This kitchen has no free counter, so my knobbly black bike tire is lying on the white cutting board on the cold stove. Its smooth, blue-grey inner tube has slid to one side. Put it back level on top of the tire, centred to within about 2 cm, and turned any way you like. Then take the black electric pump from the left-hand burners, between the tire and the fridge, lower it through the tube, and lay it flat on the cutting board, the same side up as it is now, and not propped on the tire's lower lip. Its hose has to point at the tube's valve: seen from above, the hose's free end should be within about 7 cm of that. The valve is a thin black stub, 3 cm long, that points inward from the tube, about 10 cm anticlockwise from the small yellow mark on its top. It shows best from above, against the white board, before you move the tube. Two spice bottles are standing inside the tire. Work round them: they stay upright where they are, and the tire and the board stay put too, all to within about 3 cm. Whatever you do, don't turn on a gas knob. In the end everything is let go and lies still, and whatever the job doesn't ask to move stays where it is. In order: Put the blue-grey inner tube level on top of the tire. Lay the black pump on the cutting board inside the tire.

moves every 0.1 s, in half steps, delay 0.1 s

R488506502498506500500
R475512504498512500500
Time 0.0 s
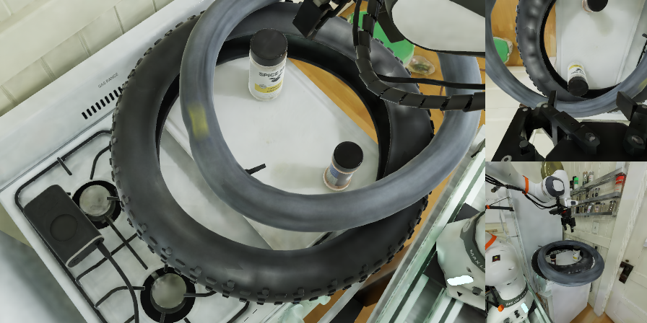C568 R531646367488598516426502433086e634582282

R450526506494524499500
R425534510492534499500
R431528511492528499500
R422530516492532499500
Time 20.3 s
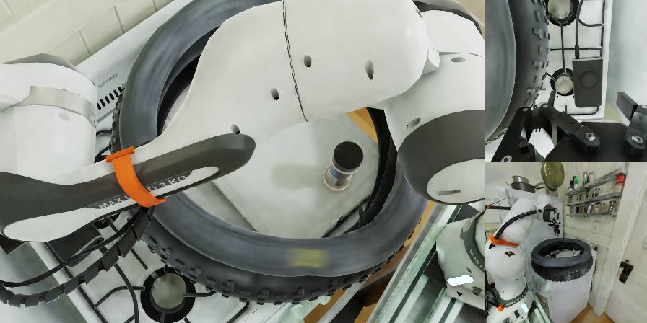C568 R431687311503600498422501438086e549608315

R489526506505498505500
R491524507505498505500
R491520505505498505500
R491514505505498505500
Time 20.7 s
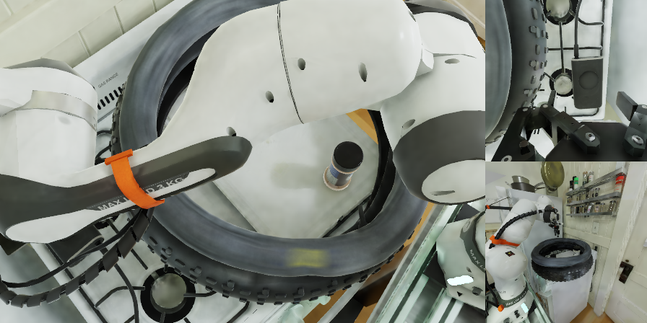C568 R431689311503600498422501438086e549609316

R493510505505498505500
R493508505505498507500
R493506505505498507500
R493506505505498505500
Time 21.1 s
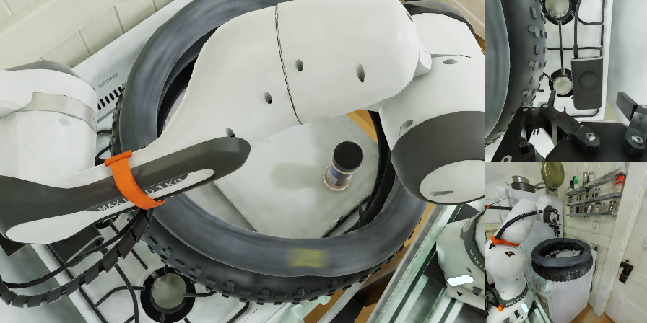C568 R430690311502600498422500438086e548609315

R499506506506498503500
R501502504
R504498503
R504494503
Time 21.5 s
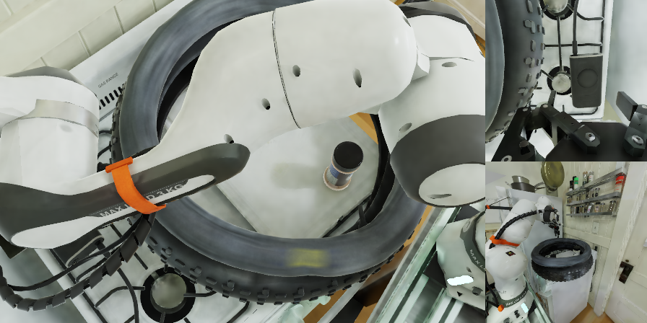C568 R429691311501600500422500437086e548609315

R506494503
R504494501
R504496501
hold
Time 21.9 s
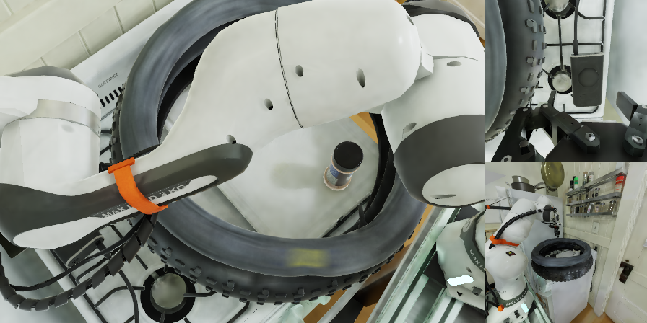C568 R430690311500600500422501437086e549608315

hold
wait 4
R488518496500496500500
R481534493500494500500
R467560489500488500500
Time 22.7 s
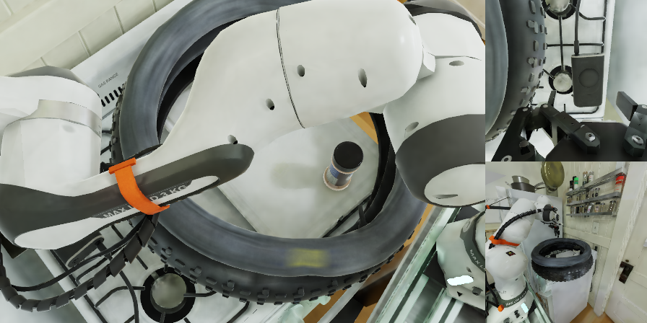C568 R430691311501600501422501437086e549608315

R454582486498486502500
R451580488498486502500
R455588493498490502500
R460590497500492502500
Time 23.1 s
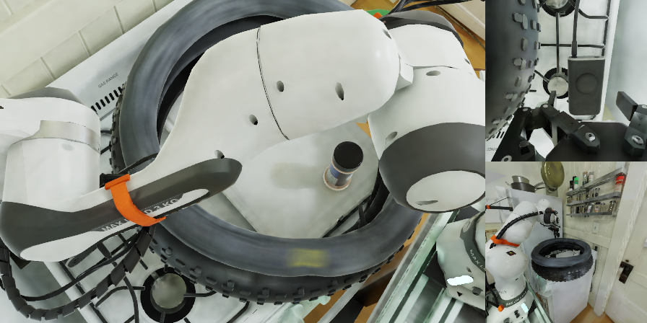C568 R428700309501600501426501433086e546612314

R465572500500494502500
R472560499
R474550500
R476544500
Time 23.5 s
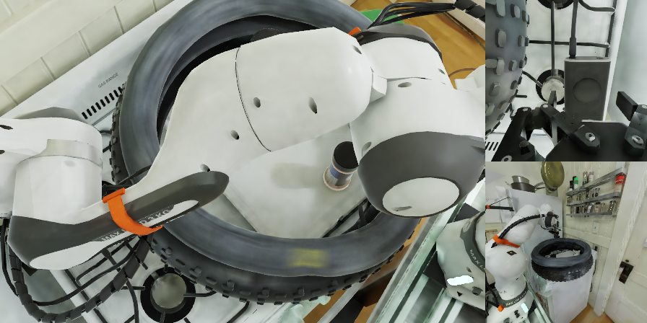C568 R426711309501600501427501432086e542617315

R478544500
R480546499
R480548499
R482548499
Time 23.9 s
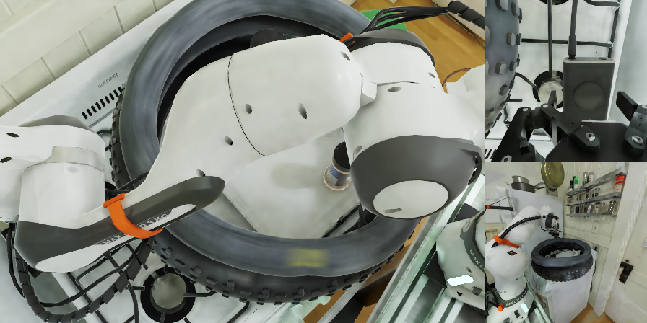C568 R425716309501600501427501432086e541620315

R484548499
R484536499
R484524499
R486514500
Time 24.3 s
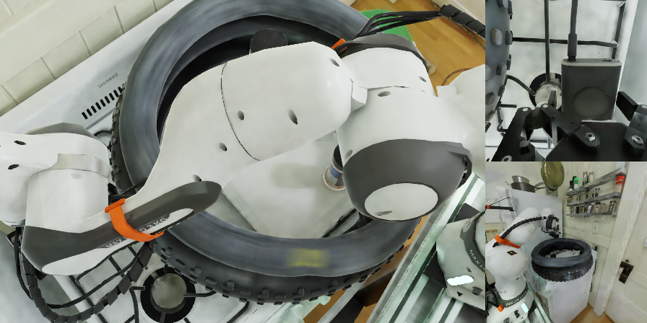C568 R425722309501600500427501432086e540622315

R486508500
R486506500
R486508500
R486508500500498502460
R488508498500498502460
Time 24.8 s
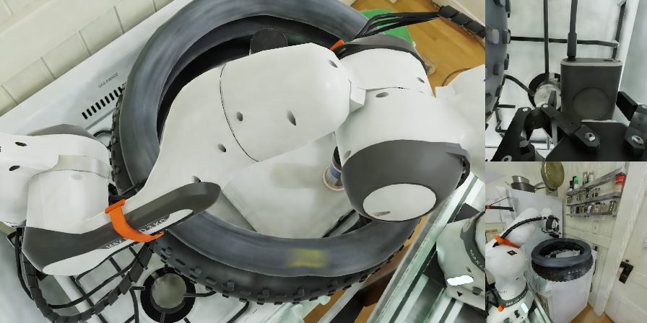C568 R424722309501600501427501431084e540623315

R490506498500500500460
R494504499498500500460
R498504500498500500460
R500504500498500498460
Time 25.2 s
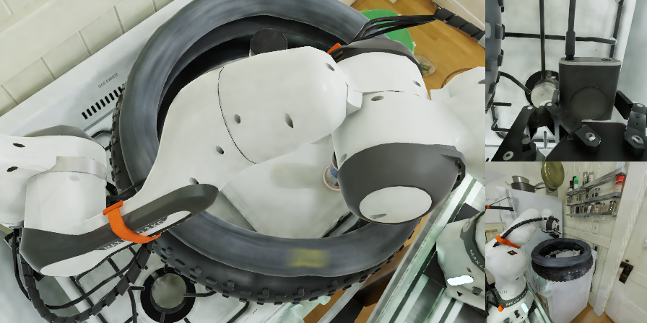C568 R423723309499600501428500431079e539624315

R502504498
R504504499
R504504499
R506504499
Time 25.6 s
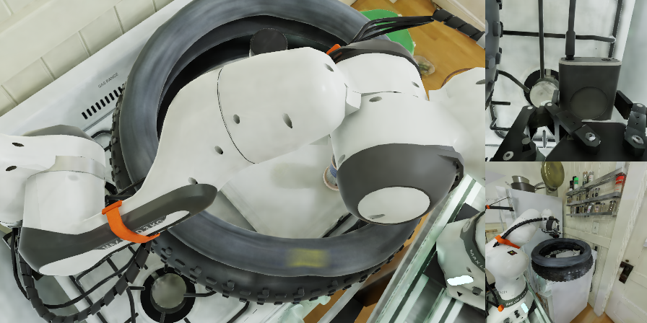C568 R422722309499600501428500431079e539624315

R506492499
R506478499
R506450499
R506422499
R505410497
R505404495
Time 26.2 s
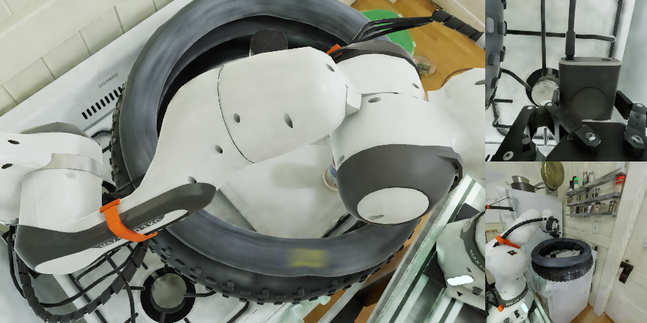C568 R422719310500600501428501431079e539624314

R510420491
R514436490
R516452490
R516460490
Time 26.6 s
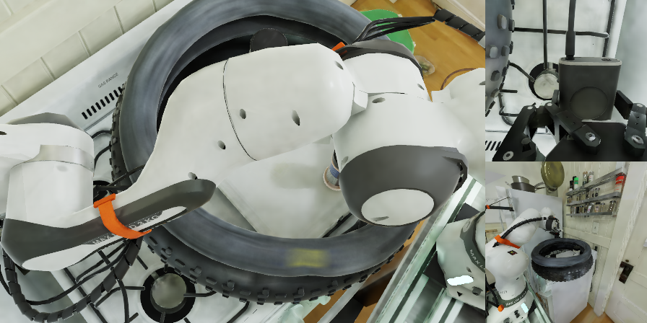C568 R421714310500600502428501431079e539623314

R516460490
R516460490
R513462492
R511470496
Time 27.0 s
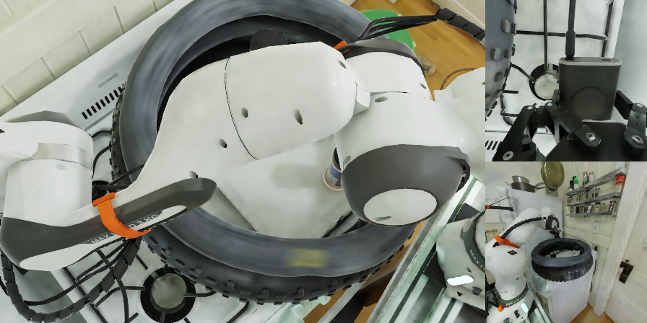C568 R422712310500600501428501431079e540622314

R511484498
R508500501
R508510503
R504512503
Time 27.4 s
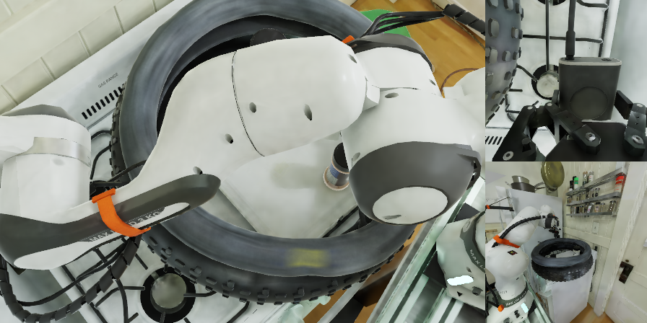C568 R423708309501600500428501431079e541620314

R500508502
R496502499
R492498499
R492498499
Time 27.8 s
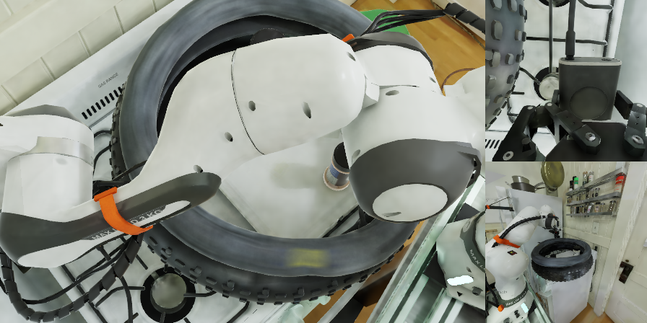C568 R424710309502600500428501431079e541620314

R492498499
R494498501
R496500501
hold
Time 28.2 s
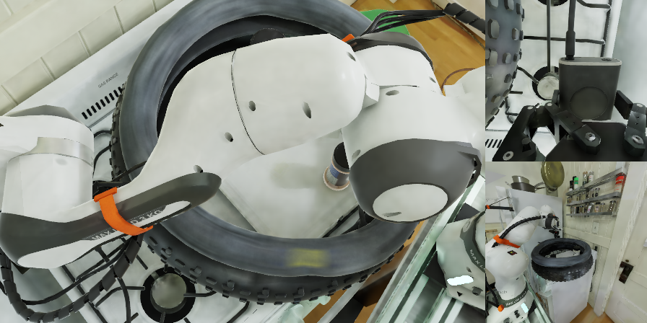C568 R423709309501600500428500431079e541620314

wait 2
R500472502
R500446502
R500402502
R504366501
R506344499
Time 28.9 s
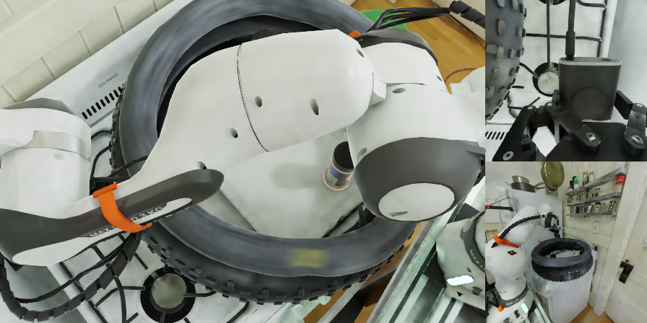C568 R422700310499600500428500431079e542617313

R507338495
R514344500
R521356508499496496490
R541400523499494496490
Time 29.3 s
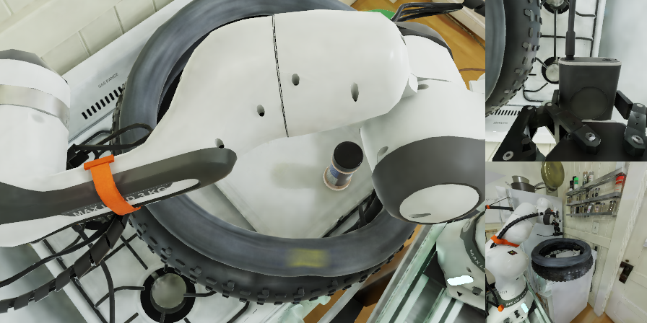C568 R424678310499600501428500431079e545613312

R557440538499490496490
R575470551499490496490
R566492541499492494490
R572500542501492496490
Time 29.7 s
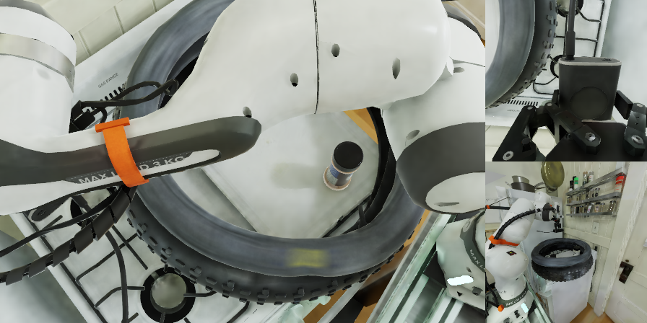C568 R430666316499600500431500428079e550607314

R574502541500492498490
R584502544500490500490
R569500534500492500490
R575498539500492500490
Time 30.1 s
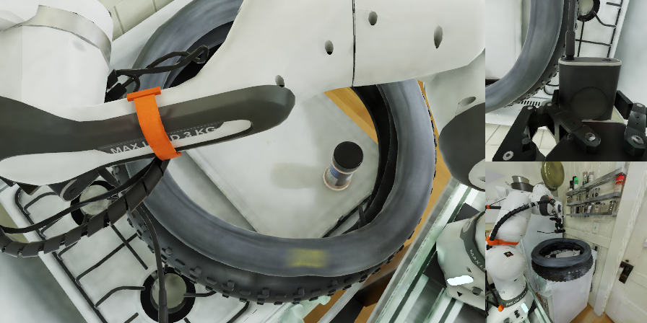C568 R439666323500600500434500425079e558598316

R576498541500492500490
R584498546500490500490
R565498535500494502490
R567496537500494502490
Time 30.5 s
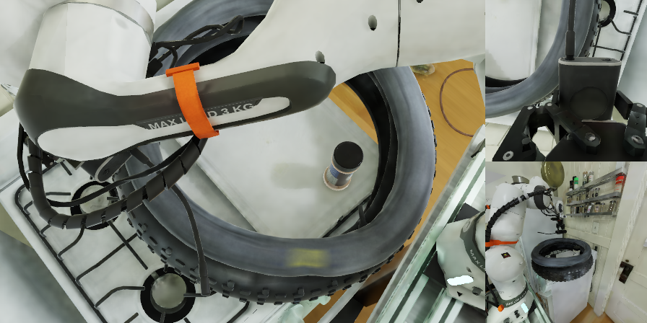C568 R449666330501600500437501422079e567592316

R568496540500494502490
R577496547500492502490
R559494538499494504490
R562494541501494504490
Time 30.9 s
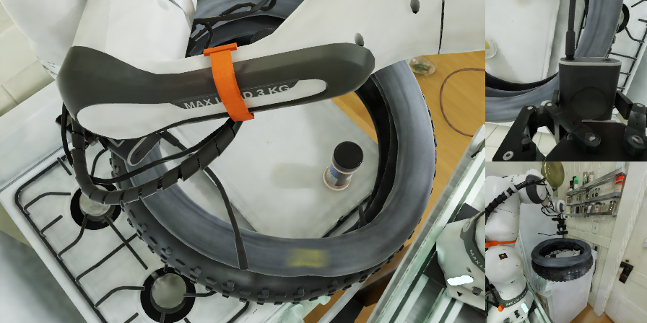C568 R459667336502600500440501420079e575587316

R564492543501494504490
R573494549501494504490
R557492538
R558492542
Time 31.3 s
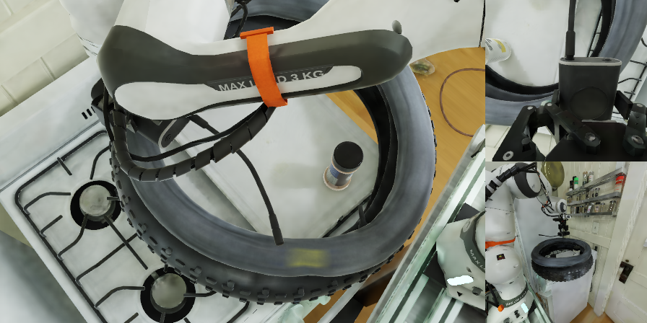C568 R469667343502600500442501419079e583583314

R560492542499496504490
R567492550
R550490539
R554490541501496504490
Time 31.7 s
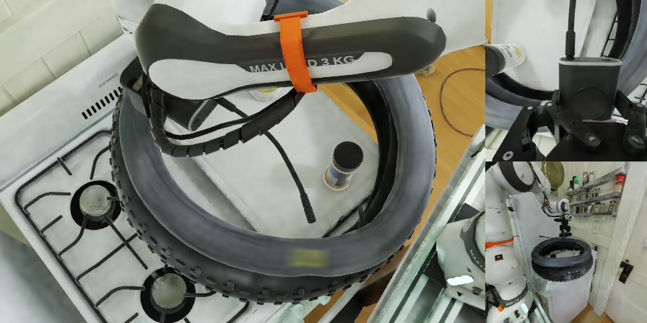C568 R480668351502600500443501418079e590580311

R556492542501496504490
R556494542501496504490
R554508543501496506490
R550522541499496506490
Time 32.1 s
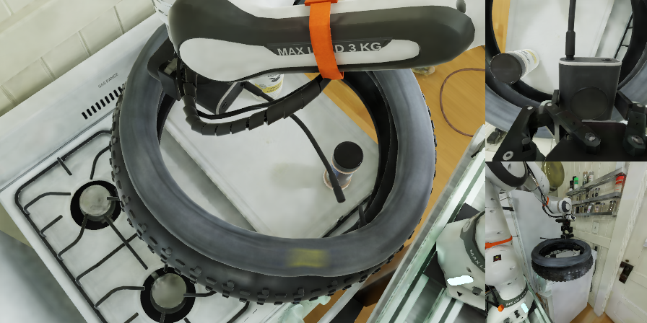C568 R489669357502600500444501417079e595579309

R532544528499496506490
R516562515
R497572504
R486576498
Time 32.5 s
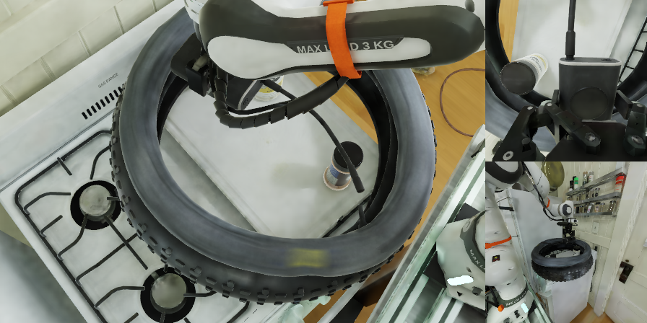C568 R495676360502600500445501417079e597578308

R478578496
R474580498
R472582499
R472584499
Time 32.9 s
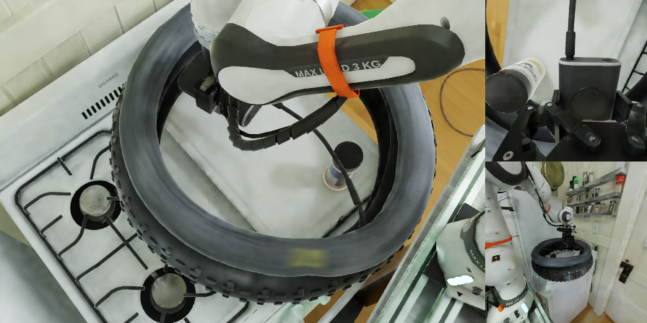C568 R496689360501600499445500417079e595579310

R473584502
R473584502
R473580504
R473572504
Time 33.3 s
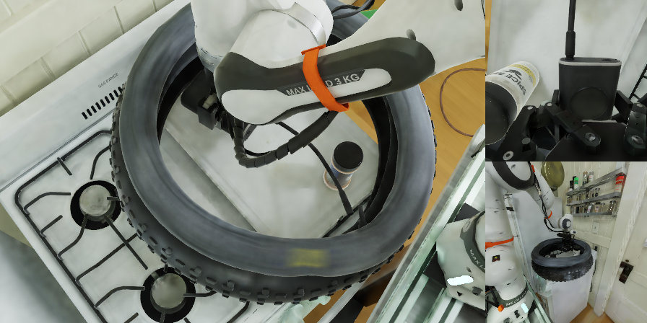C568 R496702359500600498445498416079e591580314

R473556504
R473546504
R473536506
R475528506
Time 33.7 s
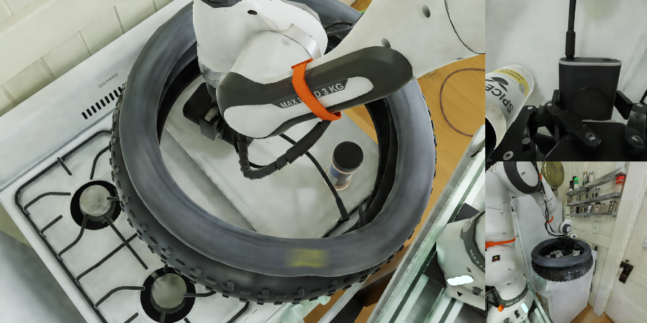C568 R496713359500600498446498416079e586582318

R475524504
R477522504
R477520504
R477516504
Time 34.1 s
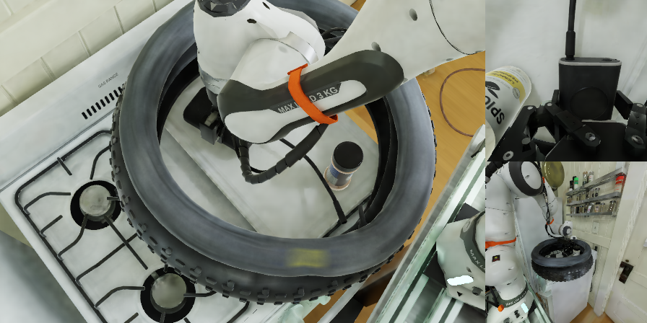C568 R496716359500600498446498416079e585583319

R477516504
R477518506
R477516506
R477512506
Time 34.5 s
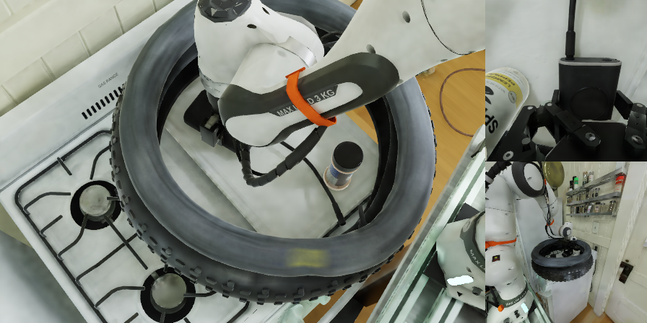C568 R496718359500600498446498416079e583584320

R477506506
R479506505
R479504505
R481504505
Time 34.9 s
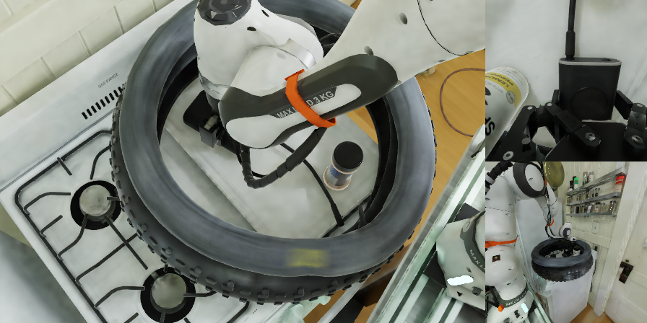C568 R495719359500600499446499416079e583584320

R483504503
R487502504500500498514
R491502503500500498508
R498502502500500498508
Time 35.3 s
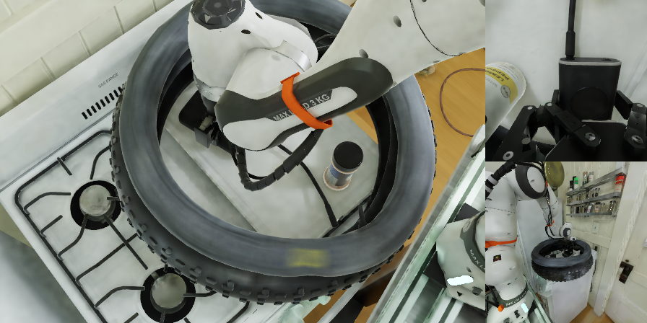C568 R492719360499600500446500416083e582585321

R504502501
R509504497
R511506496
R509504495
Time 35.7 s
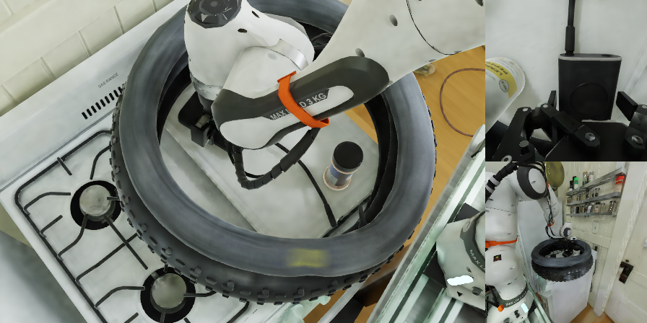C568 R492719360499600501446500416086e581585321

R509502495
R507500497
R505498497
R504498499
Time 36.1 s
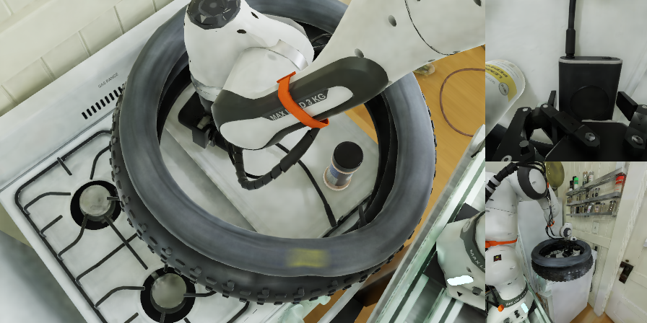C568 R492720360500600500446500416086e581585321

hold
hold
hold
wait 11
R500488500
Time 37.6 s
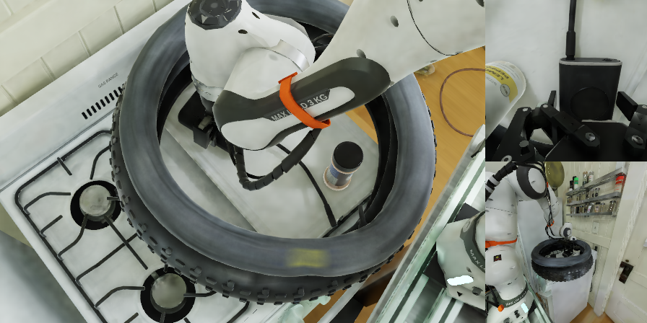C568 R493719360500600500446500416086e581585321

R500476500
R500456500
R498438500
R496408499
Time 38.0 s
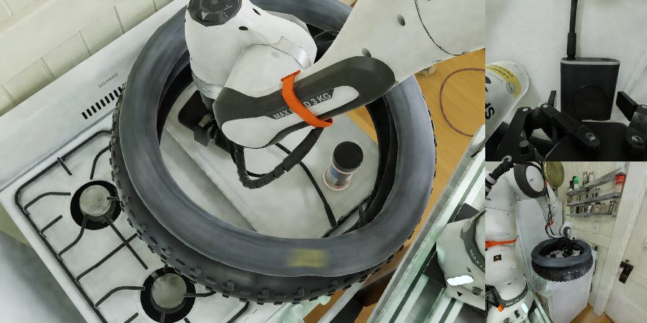C568 R493715360501600501446502416086e584584319

R494384497
R491364494
R489356492495498503500
R487354492493496503500
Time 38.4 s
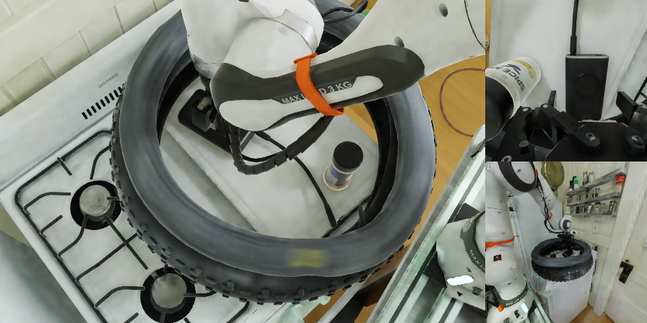C568 R494700361502600503444503417086e590581314

R487356490493496503500
R487364492493496503500
R485370493493496503500
R485394495493494503500
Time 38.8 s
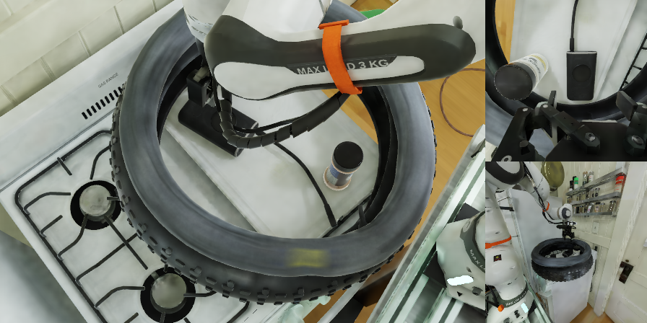C568 R495676360502600503444504417086e598578308

R482418497493494503500
R482454499491494503500
R482482499491494503500
R482498499491494503500
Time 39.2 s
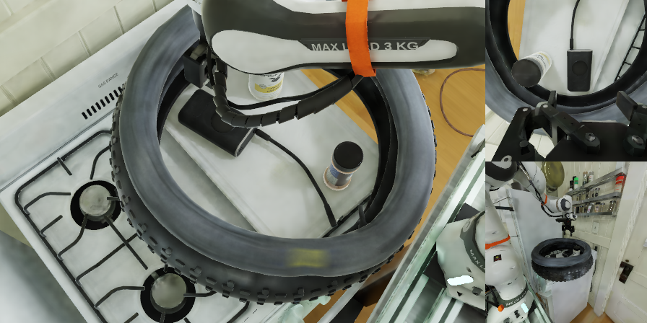C568 R495665360501600504444504417086e601578305

R482504499491494503500
R482504499491494503500
R482504499491496503500
R484504501494496501500
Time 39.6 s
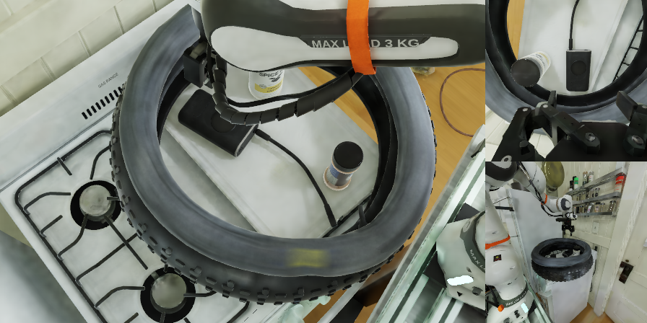C568 R494665359500600502445502417086e600578306

R485504504
R487502504
R492502501
hold
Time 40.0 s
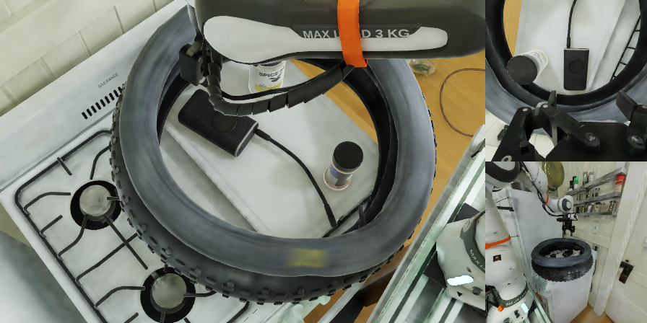C568 R493666360500600500446500416086e599578307

hold
R502498498
R503498496
R502498498
R504498499
